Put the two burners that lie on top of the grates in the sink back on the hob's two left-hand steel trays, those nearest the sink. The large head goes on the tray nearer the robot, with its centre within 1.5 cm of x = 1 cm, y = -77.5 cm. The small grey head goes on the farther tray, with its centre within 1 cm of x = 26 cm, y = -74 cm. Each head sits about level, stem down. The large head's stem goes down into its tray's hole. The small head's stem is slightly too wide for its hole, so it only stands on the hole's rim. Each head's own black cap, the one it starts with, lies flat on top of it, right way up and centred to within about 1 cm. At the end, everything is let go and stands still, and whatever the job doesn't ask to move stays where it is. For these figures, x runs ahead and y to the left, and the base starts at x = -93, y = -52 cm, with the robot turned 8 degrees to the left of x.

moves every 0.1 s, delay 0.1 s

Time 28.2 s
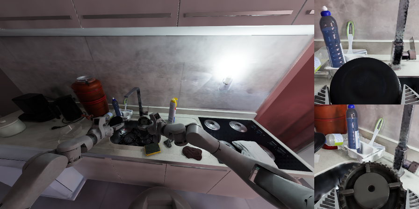C533 R475627375441546566575500566099e588603270 L421626377507543590600501492106e400589216 E500533

B502481481
B502481481
B503481481
B503480481
B503480481
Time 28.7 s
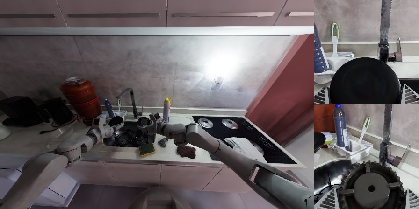C533 R477624373441546567575500566099e590600268 L423623376507543590600501492106e401586215 E500533

B503480481
B503480481
B503481480
B503481480
B503485486
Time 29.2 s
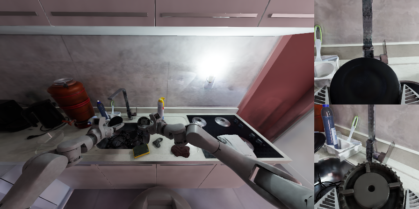C533 R475624374441546566575500566099e588600269 L422623376507543590600501492106e400585215 E500533

B502490492
B502494496
hold
hold
hold
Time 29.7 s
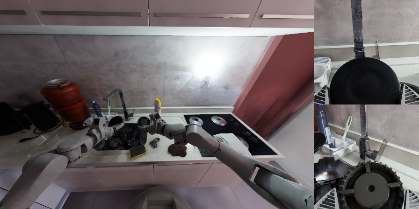C533 R472624373440546565574500568099e587600270 L418623374505543590600501494106e400586213 E500533

hold
R503501501e500500499
R511503503499501500490e502501496
R524507508498503499490e504502491
R537514509496504498490e506502487
R550521508495505498490e510503481
R562527505494505497490e513502476
